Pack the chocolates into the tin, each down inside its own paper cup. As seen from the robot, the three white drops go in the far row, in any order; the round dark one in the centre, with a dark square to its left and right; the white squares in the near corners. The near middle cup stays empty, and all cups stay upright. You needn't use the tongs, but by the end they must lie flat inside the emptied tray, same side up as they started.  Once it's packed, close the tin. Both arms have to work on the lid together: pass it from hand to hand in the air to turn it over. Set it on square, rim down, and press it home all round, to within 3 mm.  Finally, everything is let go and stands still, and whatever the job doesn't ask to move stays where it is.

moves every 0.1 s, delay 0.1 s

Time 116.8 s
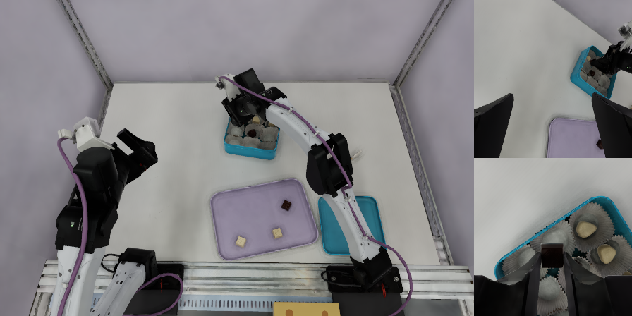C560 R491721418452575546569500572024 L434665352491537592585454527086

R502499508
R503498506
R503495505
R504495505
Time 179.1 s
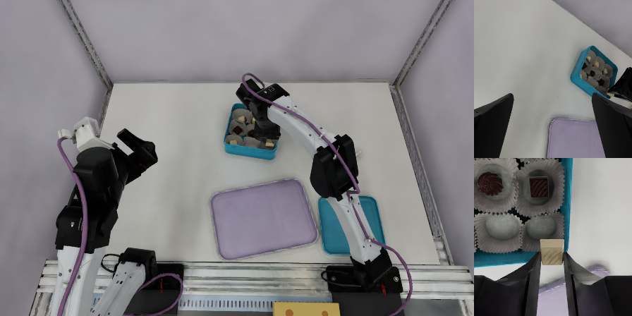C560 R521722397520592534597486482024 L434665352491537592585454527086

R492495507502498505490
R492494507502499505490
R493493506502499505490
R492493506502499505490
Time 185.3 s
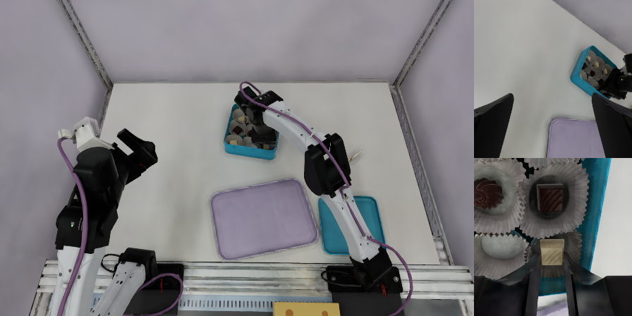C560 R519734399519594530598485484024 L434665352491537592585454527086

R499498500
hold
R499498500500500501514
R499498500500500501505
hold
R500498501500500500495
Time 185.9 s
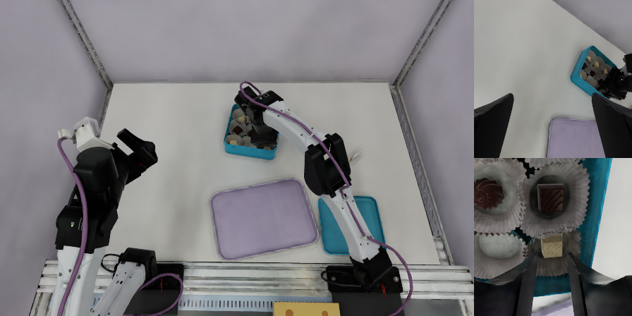C560 R519734399519594529598486484031 L434665352491537592585454527086

R500498501
R500498501
R500498500
R500498500
R500498501
R500488501502500501500
R499478502504500502500
R498458504508500505500
R497439505512500507500
R504426503513502509500
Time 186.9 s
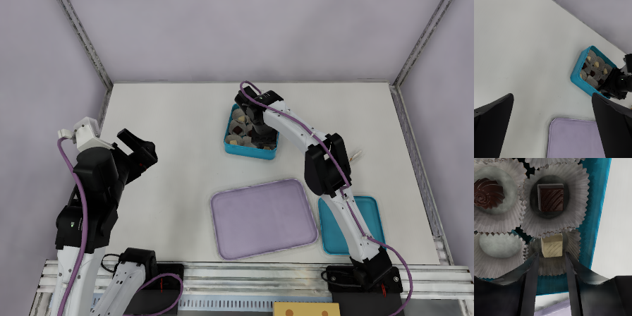C560 R519733399518594530598487483029 L434665352491537592585454527086

R513422500513504509500
R528446491506508505500
R539474485499511501500
R545496481493513498500
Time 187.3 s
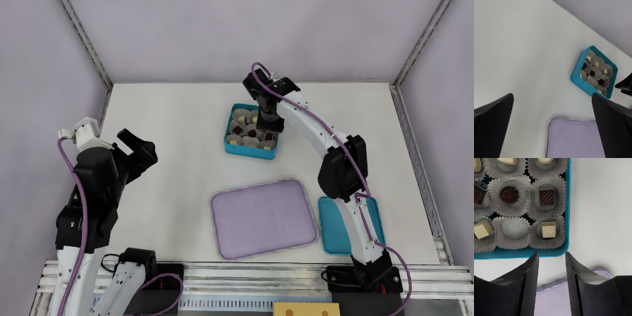C560 R523713400512591540598496479029 L434665352491537592585454527086

R535504482492511498500
R534503481495511500500
R534498480498512502500
R538494479500513503500
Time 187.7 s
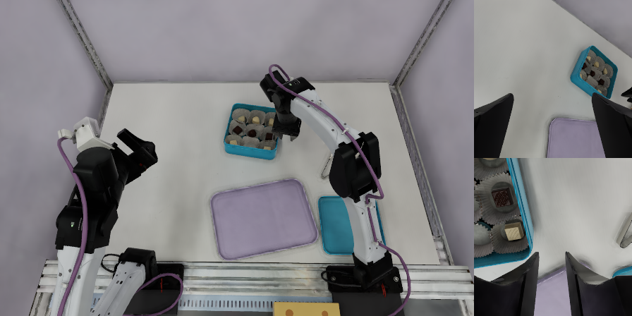C560 R536718395520593529594489469029 L434665352491537592585454527086

R527489489504511504500
R528492493506512504500
R530498492506512504500
R536503487506513504500
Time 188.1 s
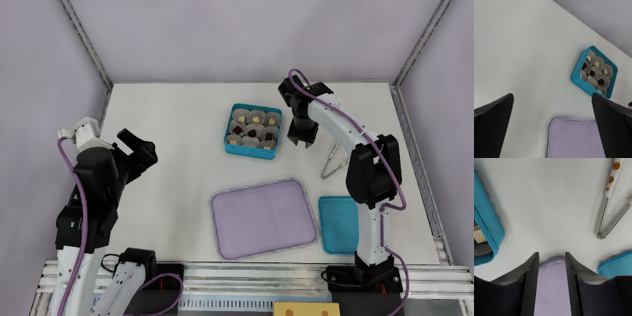C560 R548718389522594526591489459029 L434665352491537592585454527086

R527499491506511504500
R529497494508512504500
R529498495508512505500
R532502490507512504500
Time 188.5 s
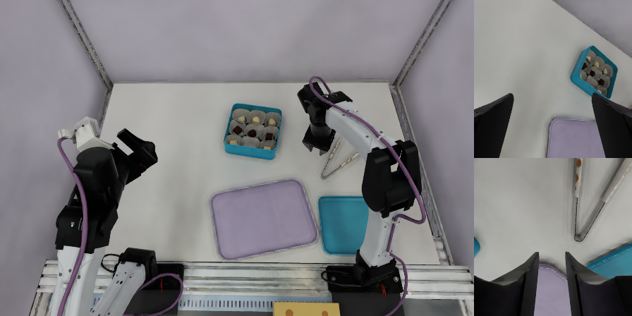C560 R559720384524594524586491449029 L434665352491537592585454527086

R530501491506512504500
R527500496507511504500
R520500499507509503500
R514500499506507503500
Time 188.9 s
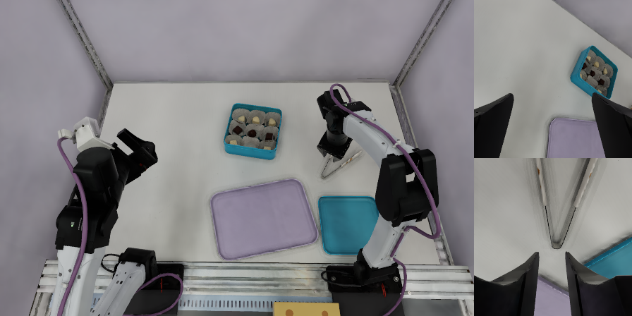C560 R569722380525594524580494440029 L434665352491537592585454527086

R509502503505505502500
R505503505504504502500
R504504506504503502500
R503505505503502502500
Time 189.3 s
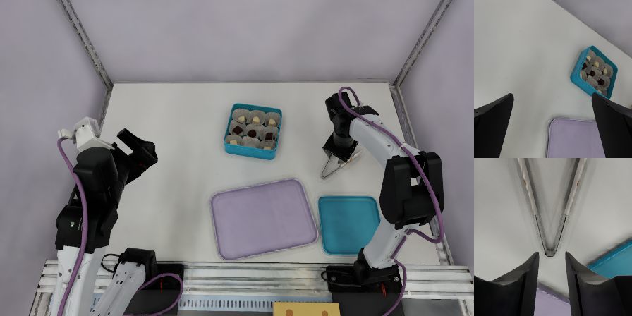C560 R573724380525594525577497436029 L434665352491537592585454527086

R503507504502502501500
R501507505
R500509506
R500509504
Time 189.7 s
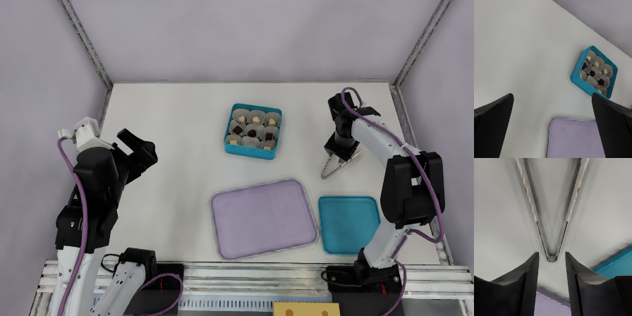C560 R574724382524593527576499435029 L434665352491537592585454527086

R500509502
R500508500
R500506500
R500506499
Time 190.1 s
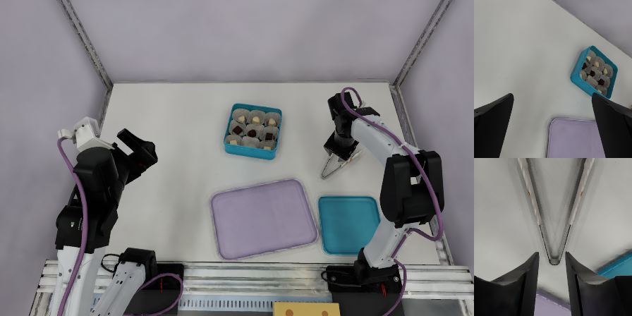C560 R574725383524593528576500435029 L434665352491537592585454527086

R500505499
R500505499
R500505499
R500505499
R500505498
R500505498
R500504498
R500503499
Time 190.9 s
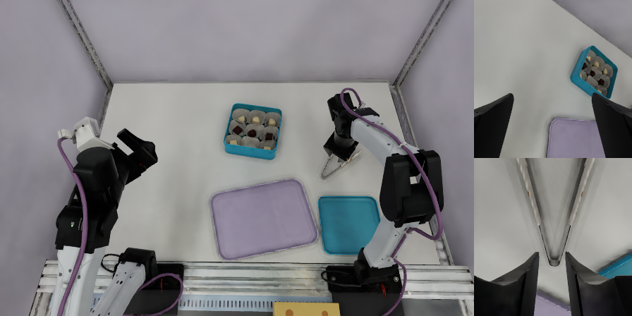C560 R574726383524593527576500435029 L434665352491537592585454527086

R500503499
R500503499
R500503499
R500503499
R500503499
R500502499
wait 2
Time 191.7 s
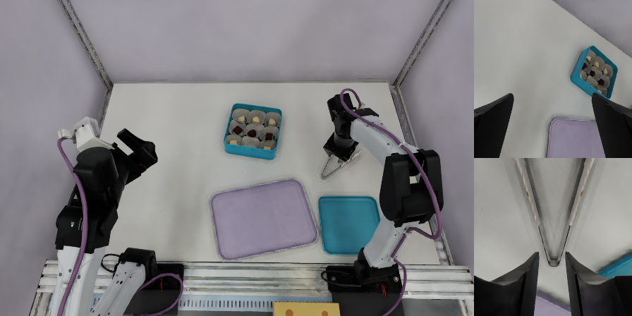C560 R574727382524593527576499435029 L434665352491537592585454527086

hold
hold
R501507501500500500540
R502514502500500500540
R503520504500500500532
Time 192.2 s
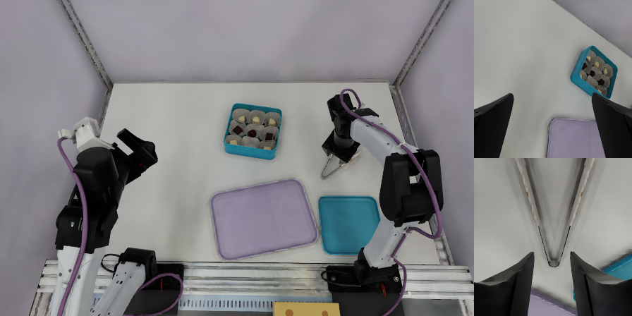C560 R574727383524593527576499435053 L434665352491537592585454527086

R504522505500500500505
R503518507
R502512507
R501509506
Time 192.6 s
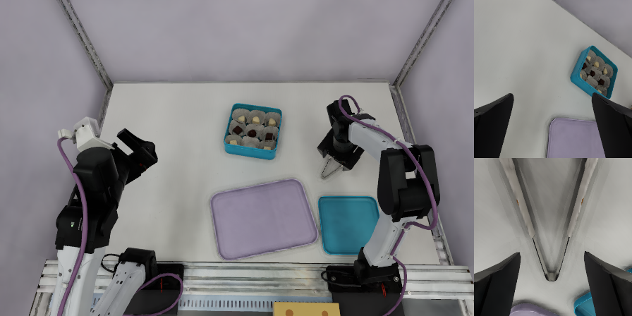C560 R575734383525594525575498434071 L434665352491537592585454527086

R501508506
R502509504
R502509504
R502506503
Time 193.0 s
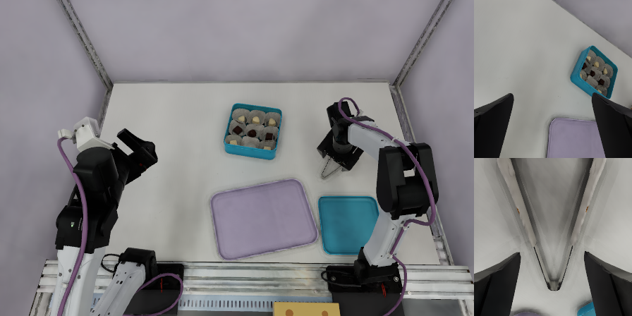C560 R576737384524594526574499433071 L434665352491537592585454527086

R501505503
R501505503
R501504502
R500503501
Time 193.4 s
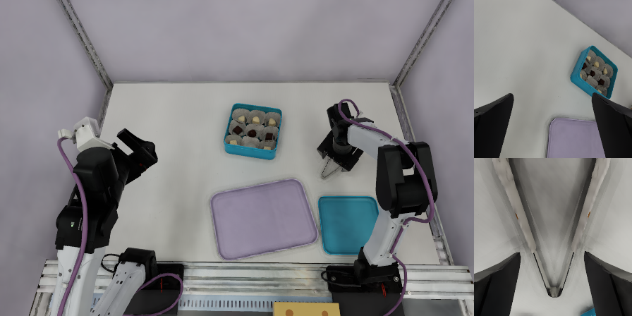C560 R576739384524593526574499433071 L434665352491537592585454527086

hold
hold
hold
hold
R500500500500498500460
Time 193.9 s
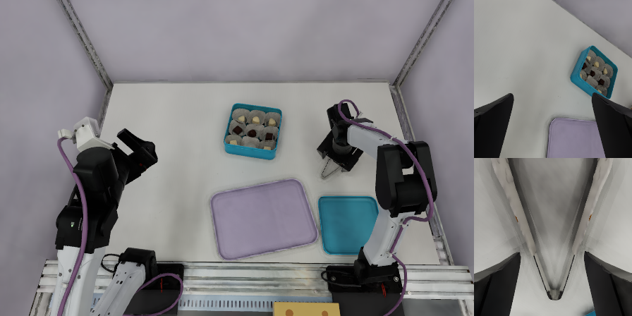C560 R576739385524593526574499433071 L434665352491537592585454527086

R500499500500499500460
R500499500500499500460
R500499500500500500466
R500499500500500500471
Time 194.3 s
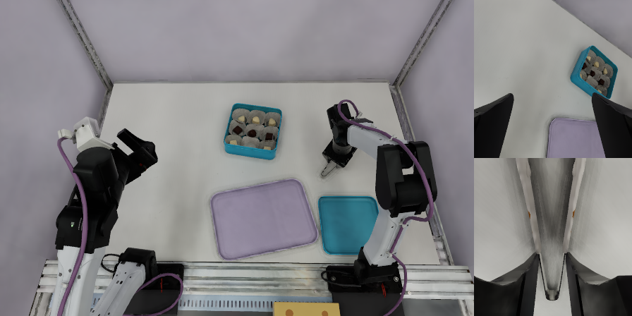C560 R576740385524593526575499434022 L434665352491537592585454527086

R500499500500500500486
R500499500500500500488
R500499500500500500488
R500499500500500500488
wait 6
R500491500
R500482500
R499461498
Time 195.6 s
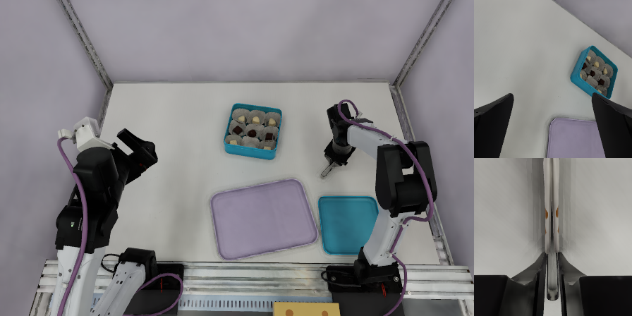C560 R576740384524594526575499434012 L434665352491537592585454527086

R497440497
R485441491503500500490
R476452482504501500490
R467471470
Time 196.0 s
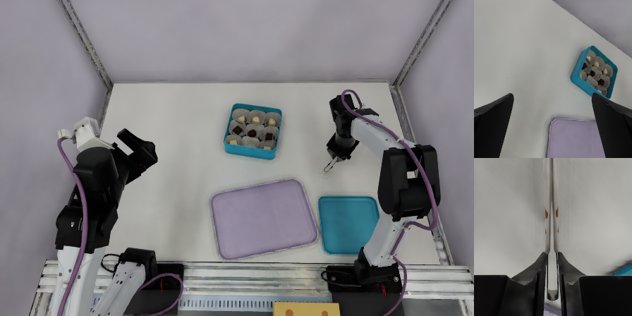C560 R575728384524594526576499435012 L434665352491537592585454527086

R463487464
R467496462499503499490
R470497463501505498490
R482494476503505498490
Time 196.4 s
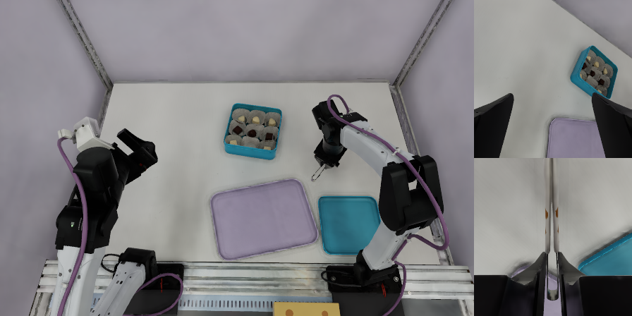C560 R563725374521595525578499438012 L434665352491537592585454527086

R481493478504505498490
R479493478504506498490
R473495472503505497490
R479495477503504498490
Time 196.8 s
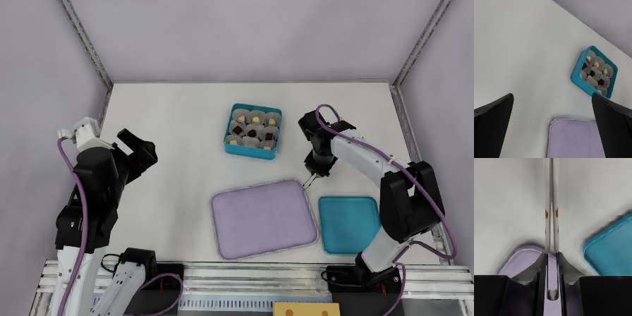C560 R555725366521595525578499437012 L434665352491537592585454527086

R481495477503505498490
R482495476503506498490
R476496471503506497490
R481495476503504498490
